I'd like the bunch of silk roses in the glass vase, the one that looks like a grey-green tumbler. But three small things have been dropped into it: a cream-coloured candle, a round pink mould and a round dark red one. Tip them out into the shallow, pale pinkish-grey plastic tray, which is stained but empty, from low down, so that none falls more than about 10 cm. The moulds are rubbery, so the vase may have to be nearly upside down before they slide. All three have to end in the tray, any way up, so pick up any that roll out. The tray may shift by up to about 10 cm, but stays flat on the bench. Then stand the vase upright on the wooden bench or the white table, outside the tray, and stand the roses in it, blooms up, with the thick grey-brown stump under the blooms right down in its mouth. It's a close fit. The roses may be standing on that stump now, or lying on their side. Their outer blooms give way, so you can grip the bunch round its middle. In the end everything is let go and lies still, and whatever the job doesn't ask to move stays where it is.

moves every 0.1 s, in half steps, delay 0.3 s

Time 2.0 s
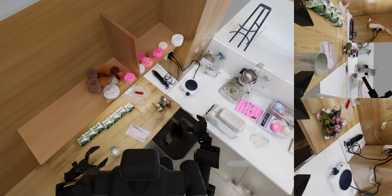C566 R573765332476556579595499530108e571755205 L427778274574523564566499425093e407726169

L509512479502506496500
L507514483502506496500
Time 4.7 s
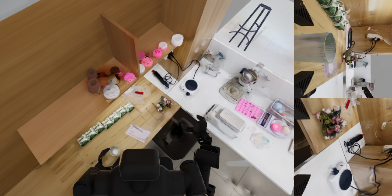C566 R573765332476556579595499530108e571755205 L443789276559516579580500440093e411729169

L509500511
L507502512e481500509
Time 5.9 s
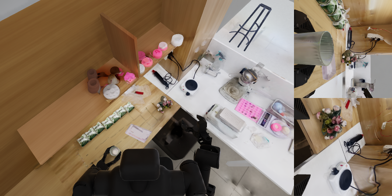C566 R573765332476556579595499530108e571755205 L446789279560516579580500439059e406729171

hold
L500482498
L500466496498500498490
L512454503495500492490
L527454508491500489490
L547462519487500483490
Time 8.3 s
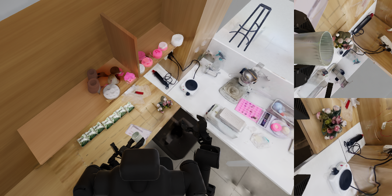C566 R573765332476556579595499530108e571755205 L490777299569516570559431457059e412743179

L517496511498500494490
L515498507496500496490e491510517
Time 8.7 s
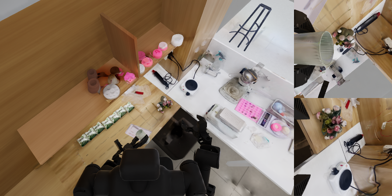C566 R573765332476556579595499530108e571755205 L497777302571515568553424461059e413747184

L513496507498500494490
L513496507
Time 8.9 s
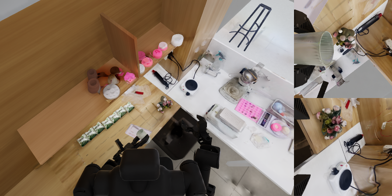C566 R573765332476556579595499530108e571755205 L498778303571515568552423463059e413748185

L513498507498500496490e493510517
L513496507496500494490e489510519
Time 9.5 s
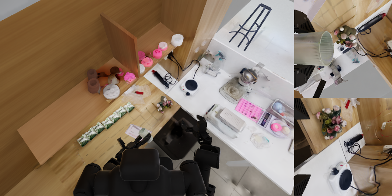C566 R573765332476556579595499530108e571755205 L502777305572514568548419466059e412751189

hold
hold
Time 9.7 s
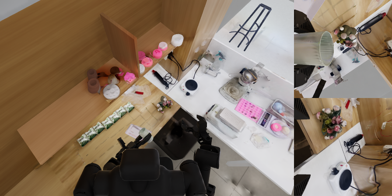C566 R573765332476556579595499530108e571755205 L502777305572514568548419466059e412751189

L500500500493498492490
L500502500487498485490
L498506500480498477490
L496506500476496474490
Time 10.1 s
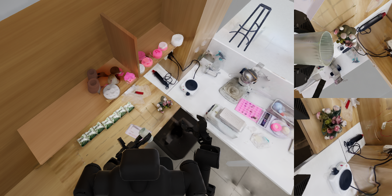C566 R573765332476556579595499530108e571755205 L503777305572514568547418467059e413751189

L498506500474496474490e496500502
L498508498474496474490e490500505
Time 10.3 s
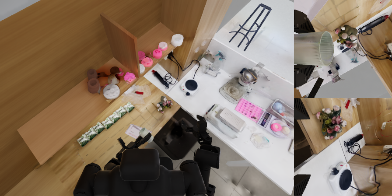C566 R573765332476556579595499530108e571755205 L503777305573513567541413472059e414751189

L500508500476496474490
L500506500474496472490
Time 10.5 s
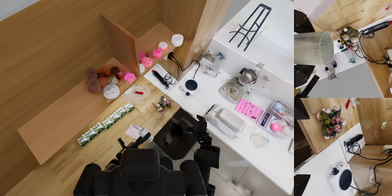C566 R573765332476556579595499530108e571755205 L503777305573511567531407481059e414751189

L498506500474496474490
L496508500474496476490e492500505
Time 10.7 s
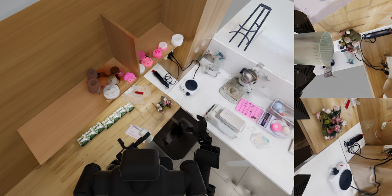C566 R573765332476556579595499530108e571755205 L502778305573510567522403491059e414751189

L496508500472496474490e488502507
L498506502472498476490
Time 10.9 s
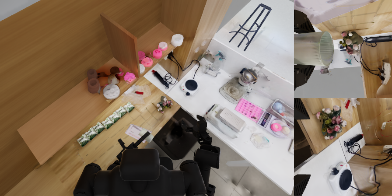C566 R573765332476556579595499530108e571755205 L503778305573509567511401501059e415752189

L500504502474498478490
L498502504479498479490
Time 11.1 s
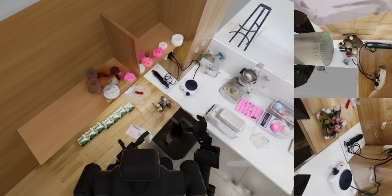C566 R573765332476556579595499530108e571755205 L502779305573509568501401511059e414752189

L498504502481498481490e490502507
L498504502483498485490e485502509
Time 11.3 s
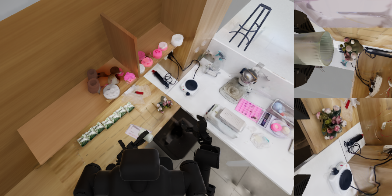C566 R573765332476556579595499530108e571755205 L502780305573509568492403522059e414752189

L500504502485498487490
L500502502485498485490
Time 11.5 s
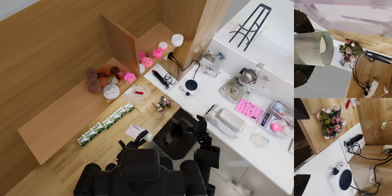C566 R573765332476556579595499530108e571755205 L502780306573509568484406529059e414752190

L500500504485498485490
L498496504485498487490
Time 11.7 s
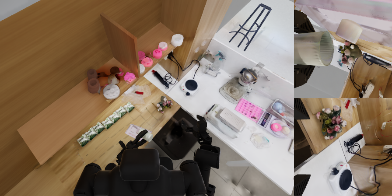C566 R573765332476556579595499530108e571755205 L501780306573509568479409535059e413752190

L498492504485498485490e486500507
L496490504485498485490e482500507
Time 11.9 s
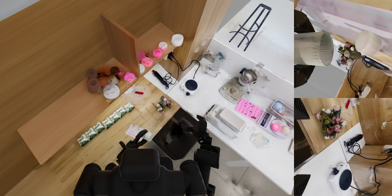C566 R573765332476556579595499530108e571755205 L502780306573509568474411539059e414752190

L498484502485500485490
L496476504483498483490
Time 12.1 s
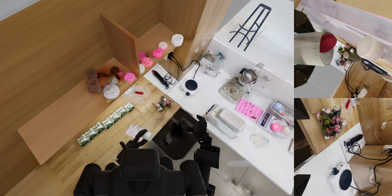C566 R573765332476556579595499530108e571755205 L501780307573509568468417545059e414752190

L490470507483498483490
L487464509483498483490e492494497
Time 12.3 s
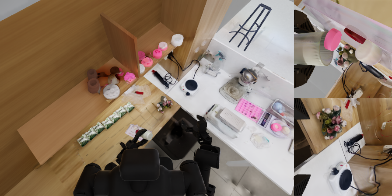C566 R573765332476556579595499530108e571755205 L501780307573509568463421550059e412752191

L487466509485496485490e488494499
L492468505487498487490
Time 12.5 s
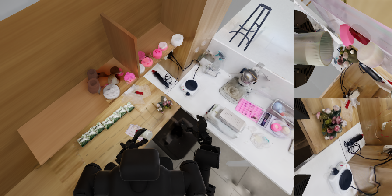C566 R573765332476556579595499530108e571755205 L501777308573509567458428555059e413752190

L498482500493500492490
L498492500
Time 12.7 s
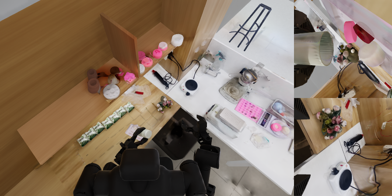C566 R573765332476556579595499530108e571755205 L499774309573509568453434559059e412751190

hold
hold
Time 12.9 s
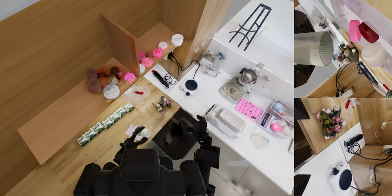C566 R573765332476556579595499530108e571755205 L499772309573509568450439562059e412751190

hold
L500498500521502519490
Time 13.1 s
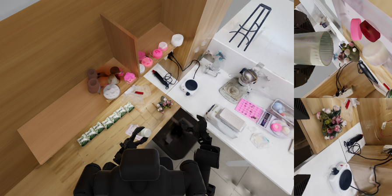C566 R573765332476556579595499530108e571755205 L498771309573509568450439562059e411751189

L500498500541506537490
L502502498552508551490
L502500500562508556490
L504500498564510558490
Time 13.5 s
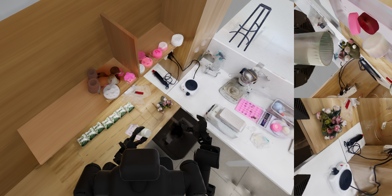C566 R573765332476556579595499530108e571755205 L498771309572508569454432557059e411751190

L502504498562510560490
L500500500562508560490
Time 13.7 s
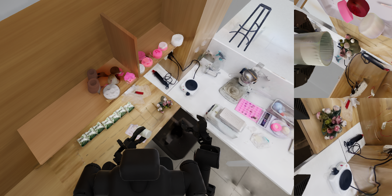C566 R573765332476556579595499530108e571755205 L498771309572509568475411538059e407751192

L498500502564508558490
L500500502564508558490e493502511
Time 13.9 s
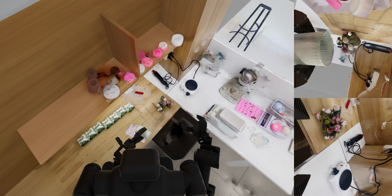C566 R573765332476556579595499530108e571755205 L498771309573509568498401515059e404751195

L500502502562508558490e495502508
L498500502556506550490
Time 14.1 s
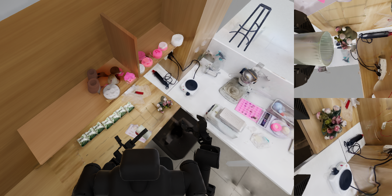C566 R573765332476556579595499530108e571755205 L498771309573509568521403491059e402751196

L496500502549504543490
L487500493530500530490
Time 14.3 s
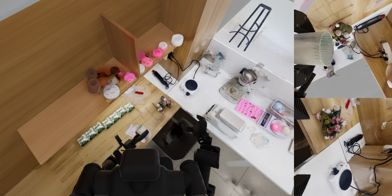C566 R573765332476556579595499530108e571755205 L499771309574509567541415467059e401751198

L475500486515498519490
L464500476515496521490
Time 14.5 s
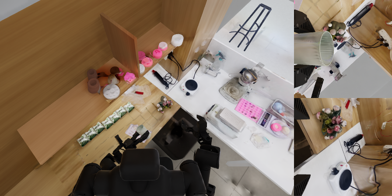C566 R573765332476556579595499530108e571755205 L498771309573509568554432451059e400751199

L456500475518492525490
L452500469518492527490
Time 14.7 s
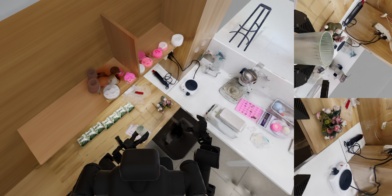C566 R573765332476556579595499530108e571755205 L497771308572510568560442445059e398750199

L450500467520492529490
L450502465520492529490e478454465
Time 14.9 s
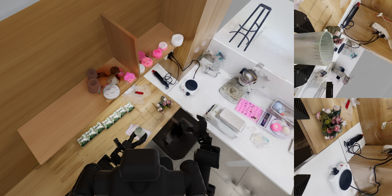C566 R573765332476556579595499530108e571755205 L493772306570512571566452443059e395747196

L450504465520492527490e482454465
L448516465518492525490
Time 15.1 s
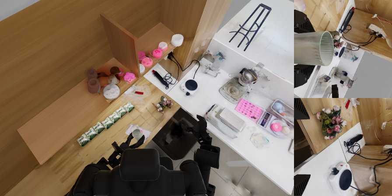C566 R573765332476556579595499530108e571755205 L488772303566514573572463442059e391742193

L445532464516494523490
L464528476507496514490
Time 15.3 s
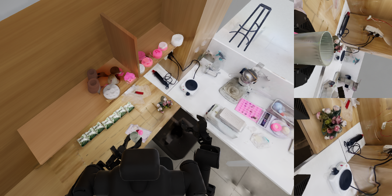C566 R573765332476556579595499530108e571755205 L483772299563515576577476441059e389738190

L471532482505498510490
L471532484507498510490
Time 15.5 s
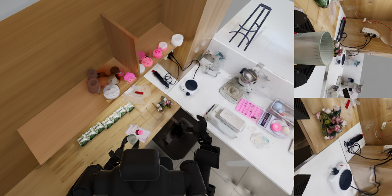C566 R573765332476556579595499530108e571755205 L478774296559515579580487442059e388734188

L471540482505496510490
L481522489
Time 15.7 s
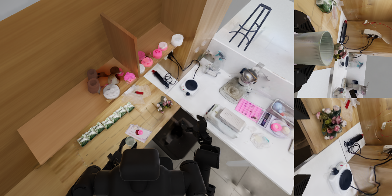C566 R573765332476556579595499530108e571755205 L475777293558515580581492442059e387732186

L487520493
L488520495502500502490
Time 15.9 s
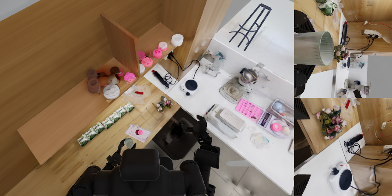C566 R573765332476556579595499530108e571755205 L472780291557516581582496443059e387732186

L490520497
L492516497502500502490
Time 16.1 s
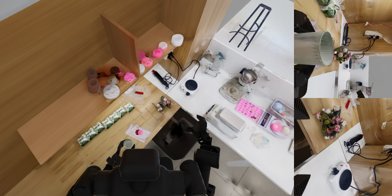C566 R573765332476556579595499530108e571755205 L470783290556516581582497444059e388732185

L494512496e512504493
L496508498e512504493
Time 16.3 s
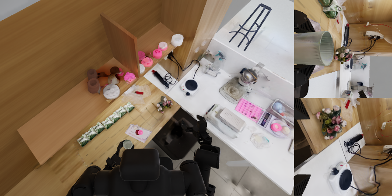C566 R573765332476556579595499530108e571755205 L469785290556516581582498443059e388732186

L494506500
L496510500
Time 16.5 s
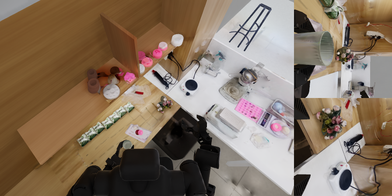C566 R573765332476556579595499530108e571755205 L468787289556516581582499443059e389733186

L498512500
L500508500
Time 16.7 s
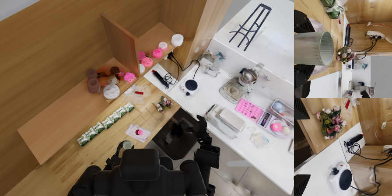C566 R573765332476556579595499530108e571755205 L468788289556516581582499443059e390733185

hold
hold
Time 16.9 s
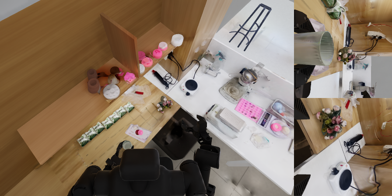C566 R573765332476556579595499530108e571755205 L468789289556516581582499443059e390734185

hold
hold
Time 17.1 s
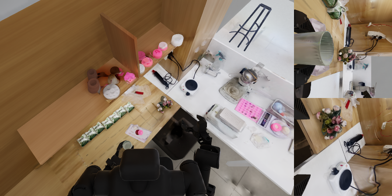C566 R573765332476556579595499530108e571755205 L468789289556516581583499444059e391734185

L500500500500498502535
L500500500500498502535
L500498500500500500531
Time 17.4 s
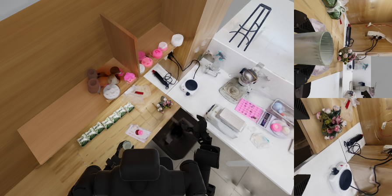C566 R573765332476556579595499530108e571755205 L468789289556516581582499443059e391734185

L498500500500500500516
L498500500500500500505
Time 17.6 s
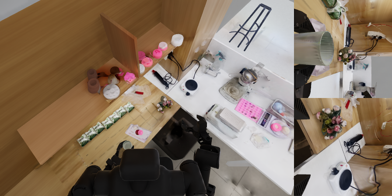C566 R573765332476556579595499530108e571755205 L468789289555516582583500444068e391734185

hold
hold
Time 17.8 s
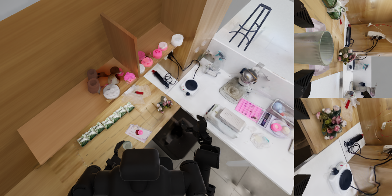C566 R573765332476556579595499530108e571755205 L468789289556516582583500444090e391734185

hold
L484482477
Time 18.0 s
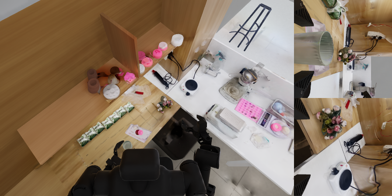C566 R573765332476556579595499530108e571755205 L468789289556516582583500444092e390734185

L467464452
L455450431
L451444423
L455450427
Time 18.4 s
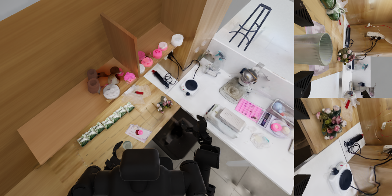C566 R573765332476556579595499530108e571755205 L465787286555516582583500444092e388730184

L460456435
L477476463
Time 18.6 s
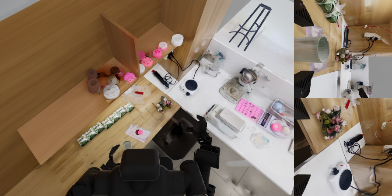C566 R573765332476556579595499530108e571755205 L460781279555515582583500444092e384722182

L495494488e503486492
Le508500493
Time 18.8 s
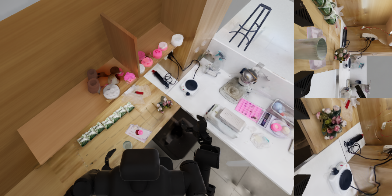C566 R573765332476556579595499530108e571755205 L456776272555515582583500444092e381714180

hold
hold
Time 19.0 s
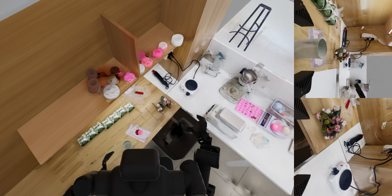C566 R573765332476556579595499530108e571755205 L454774269556516582583500444092e381710179

hold
R488502507500492494500
